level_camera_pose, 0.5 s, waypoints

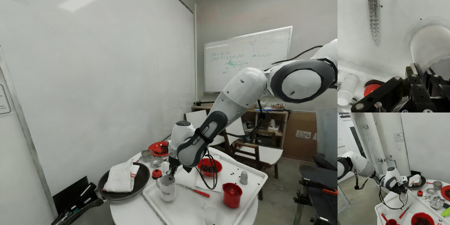R -19 538 634, -22 97 13, -49 0 -87, 7. Camera 649, -1 25 97, 100 6 0
R495634408478597513451500413007

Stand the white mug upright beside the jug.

R511634381475596509466500406000
